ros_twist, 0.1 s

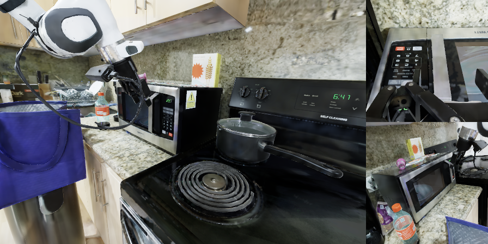R 627 31 221, 51 2 -86, -3 100 1, 73. Camera 318 -464 313, 71 65 -27, 68 -73 6

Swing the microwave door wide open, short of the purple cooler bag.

twist: {linear: {x: 0.064, y: -0.004, z: -0.015}, angular: {x: 0.00, y: 0.01, z: 0.03}}
gripper: {position: 0.069}
